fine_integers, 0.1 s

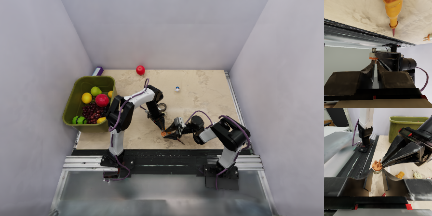R 163 35 110, -24 97 -4, 97 24 1, 32. L 185 52 132, -56 -38 -73, 60 -80 -4, 3. Camera -163 31 953, 51 4 -86, 9 -100 1
16299,3513,10951,-10510,-13469,-10240,3156,18537,5188,13205,26080,8868,-10407,314

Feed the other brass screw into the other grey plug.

16297,3513,10952,-10508,-13459,-10219,0,18543,5183,12983,26095,8859,-10366,0
